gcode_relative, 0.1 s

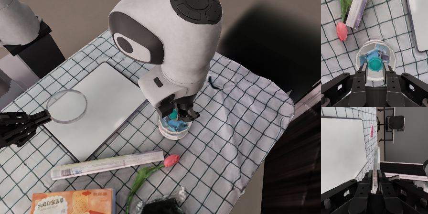R 447 102 132, 18 95 -26, 5 26 96, 9. L 678 353 107, -1 0 -100, -96 28 1, 27. Camera 808 142 621, -30 33 -90, 75 67 0

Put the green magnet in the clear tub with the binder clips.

T1 G91 G1 X0.0 Y0.0 Z0.0 A0.0 B0.0 C0.0 S0.4
T2 G91 G1 X0.0 Y0.0 Z0.0 A0.0 B0.0 C0.0 S17.0
